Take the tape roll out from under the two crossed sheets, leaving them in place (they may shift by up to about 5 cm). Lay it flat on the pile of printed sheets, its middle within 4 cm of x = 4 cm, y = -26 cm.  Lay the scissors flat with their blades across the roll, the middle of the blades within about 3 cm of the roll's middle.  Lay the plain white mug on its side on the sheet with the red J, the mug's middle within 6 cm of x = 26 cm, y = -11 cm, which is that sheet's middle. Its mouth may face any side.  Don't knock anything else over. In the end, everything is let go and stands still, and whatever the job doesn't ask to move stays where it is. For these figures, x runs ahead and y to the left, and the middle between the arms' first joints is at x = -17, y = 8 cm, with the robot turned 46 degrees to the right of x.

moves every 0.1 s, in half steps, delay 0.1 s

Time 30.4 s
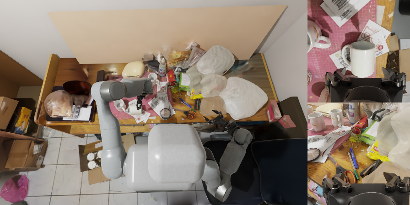C570 R594799334453561563581502558090e590772206 L458795348476596486505487401088e441657318

R391560552491460489500e569490569
R401568539488460486500e568484570
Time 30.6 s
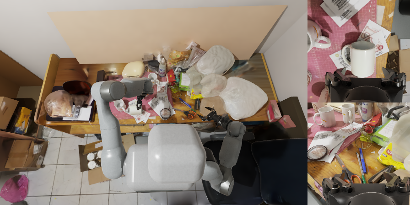C570 R583805340446564555573503568090e596771213 L458795348476596486505487401088e441657318

R413572521486464483500e565480570
R433572508487466480500e560474563
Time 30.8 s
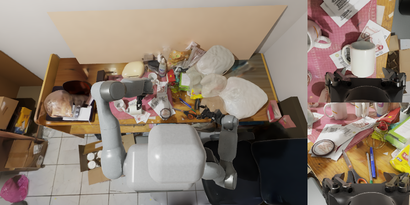C570 R574812343443569544563502577090e603770219 L458795348476596487505487401088e441657318

R450568497488470482500e553474556
R471560493489476483500e542474546
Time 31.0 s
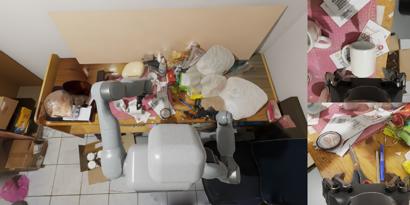C570 R567820344443575535554502584090e608767225 L458795348476596487505487401088e441657318

R486546490493482486500e532480534
R496528493495490489500e520486520
